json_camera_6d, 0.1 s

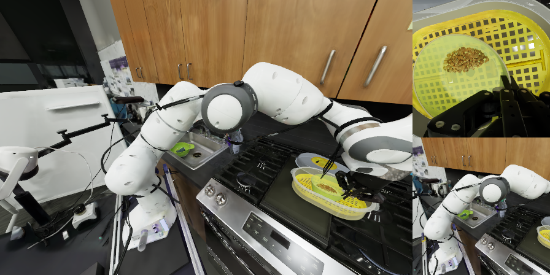R 537 223 501, 10 76 65, 46 54 -70, 3. Camera 753, -4 -88 -47
{"arm": {"position": [0.537, 0.223, 0.501], "rotation": [0.885, -0.364, 0.290, 0.455, 0.545, -0.704], "gripper": 0.003}}

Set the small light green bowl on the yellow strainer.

{"arm": {"position": [0.538, 0.224, 0.504], "rotation": [0.882, -0.377, 0.283, 0.460, 0.554, -0.694], "gripper": 0.000}}
